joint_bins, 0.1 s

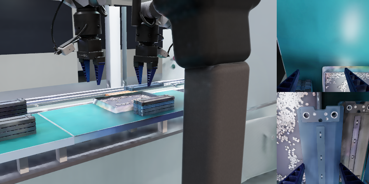R joints -53 -19 54 -109 -48 105 81, 255 14 103, 0 1 -100, -100 0 0, 53. L joints -54 83 -63 -130 76 71 -64, 261 244 135, 0 -1 -100, 100 0 0, 71. Camera -598 707 298, 77 -60 -21, -61 -79 0

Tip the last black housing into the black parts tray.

127 124 141 116 126 125 146 99 128 128 128 128 128 128 128 177
